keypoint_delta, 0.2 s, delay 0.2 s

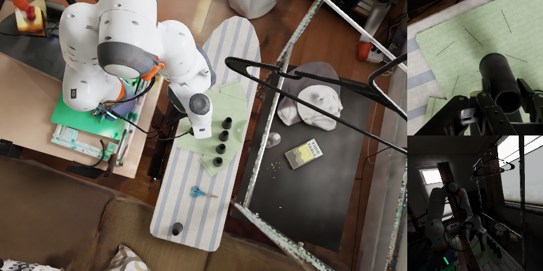R -13 1170 232, 0 100 0, 62 0 79, 32. Camera 1425, 0 99 16, 100 0 0

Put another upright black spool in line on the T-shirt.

R527499558519499525481499474
